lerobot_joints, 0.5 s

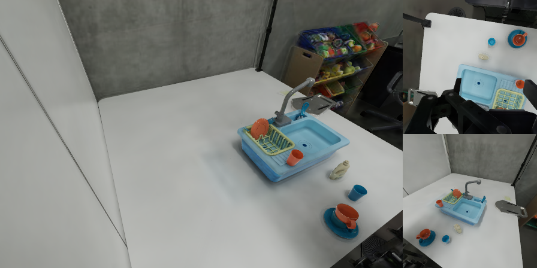R joints -5 -17 -2 -121 -15 97 -10, 432 -113 534, -12 -23 -97, -15 97 -21, 88. Camera 285 537 640, 66 -36 -66, -47 -88 2
{"j1.pos": -4.5, "j2.pos": -17.1, "j3.pos": -1.7, "j4.pos": -120.7, "j5.pos": -15.3, "j6.pos": 97.5, "j7.pos": -9.7, "grip.pos": 100}

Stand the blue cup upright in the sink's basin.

{"j1.pos": -5.4, "j2.pos": -18.1, "j3.pos": -3.7, "j4.pos": -132.2, "j5.pos": -13.8, "j6.pos": 109.0, "j7.pos": -6.7, "grip.pos": 89}
